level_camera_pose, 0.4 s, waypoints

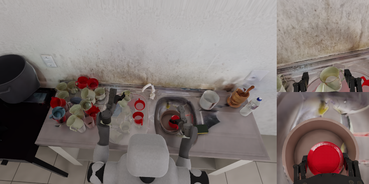R 318 1188 570, -8 75 66, 99 -2 14, 69. L -128 1009 699, 22 26 94, 97 -1 -23, 72. Camera 1316, 2 82 57, 100 -2 0
R580797392492575566599498514069 L468752425522526594597499477072

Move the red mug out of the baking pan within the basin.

R582788386469574560589500546050
